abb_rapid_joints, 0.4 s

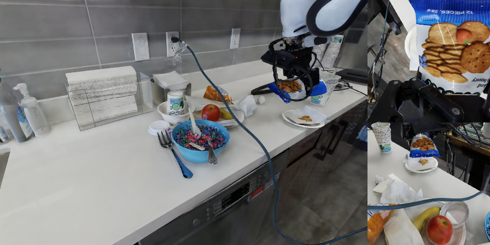R joints 10 15 -9 -128 -25 132 131, 505 -54 132, -14 -35 -93, 93 -37 0, 81. Camera 194 667 367, 73 -46 -50, -54 -84 0
MoveAbsJ [10.3,15.3,-8.8,-127.9,-24.9,131.8,131.5], vmax, fine, tool0;
g_MoveTo 81.3;

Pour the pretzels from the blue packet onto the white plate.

MoveAbsJ [10.2,14.8,-8.8,-128.4,-24.8,131.9,131.2], vmax, fine, tool0;
g_MoveTo 61.8;
